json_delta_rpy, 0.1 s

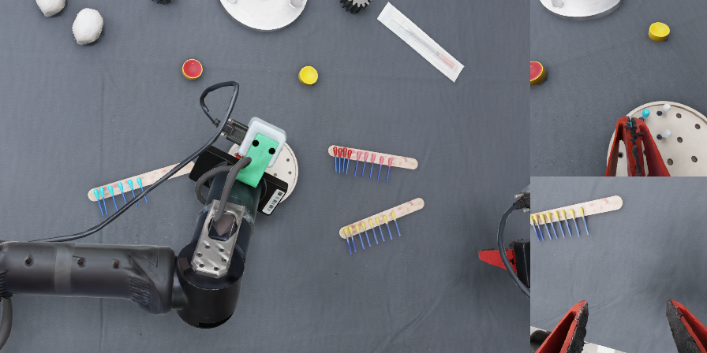R 256 -262 126, 7 19 -98, 15 -97 -18, 49. L 404 45 51, 69 -34 -64, -44 -90 0, 4. Camera 300 191 719, 9 -24 -97, -3 -97 24

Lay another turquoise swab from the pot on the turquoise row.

{"right": {"grip": 0.51}, "left": {"position": {"x": 1.2, "y": 0.0, "z": 9.1}, "grip": 0.00}}
